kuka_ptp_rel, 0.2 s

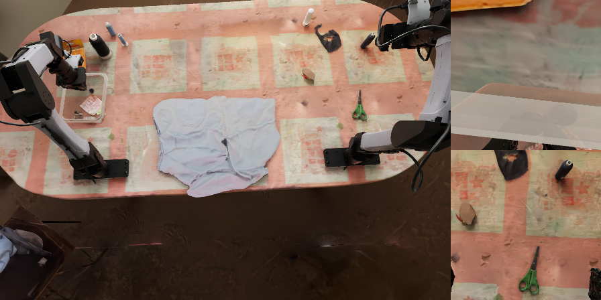R joints -13 78 99 -84 -5 -12, 280 -508 311, 46 -1 -89, 1 -100 1, 94. L joints 15 110 73 -52 -1 11, 335 557 30, 1 2 -100, 7 -100 -2, 19. Camera -209 4 1010, 25 0 -97, -5 -100 -1

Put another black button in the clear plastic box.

L: PTP_REL {A1 0.03, A2 0.08, A3 -0.27, A4 0.40, A5 0.04, A6 -0.01}
L: GRIP(13.0)
